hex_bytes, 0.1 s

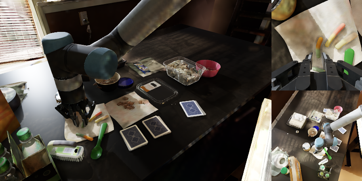R -206 442 443, 0 100 0, 100 0 2, 21. Camera 473, -2 58 81, 100 3 0

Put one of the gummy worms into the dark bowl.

8048077FB800800800C1F
